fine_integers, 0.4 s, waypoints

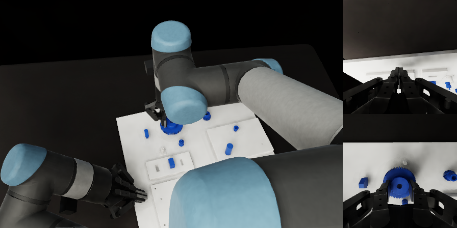R 617 -19 54, 1 0 -100, 24 -97 0, 31. L 417 61 33, 5 -67 -74, 100 7 0, 1. Camera 153 -10 755, 57 -1 -82, -2 -100 0
61711,-1949,5448,31153,3842,88,3082,41709,6133,3323,17208,18421,-6635,139

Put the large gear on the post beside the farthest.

61613,-1952,4918,31147,3833,-34,42,41732,6115,3353,17191,18425,-6632,37
